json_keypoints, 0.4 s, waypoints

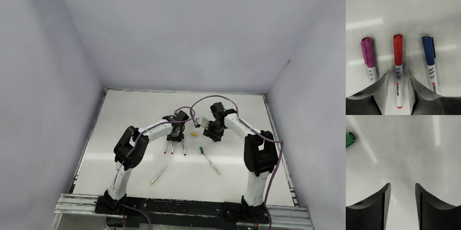R 378 -184 50, 11 20 -97, 96 -26 5, 37. L 362 47 17, 33 -4 -94, -14 -99 0, 26. Camera -118 25 978, 57 4 -82, 5 -100 -1
{"right": {"points": [365.6, -208.4, 166.5, 350.6, -177.0, 48.1, 405.9, -191.9, 51.0]}, "left": {"points": [322.0, 51.7, 129.9, 358.8, 23.6, 16.8, 365.2, 69.7, 17.0]}}

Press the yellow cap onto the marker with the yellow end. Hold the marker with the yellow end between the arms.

{"right": {"points": [365.1, -205.2, 168.4, 349.9, -173.1, 50.2, 405.5, -188.2, 53.1]}, "left": {"points": [315.0, 55.6, 187.0, 364.4, 16.0, 82.1, 371.9, 64.3, 78.8]}}
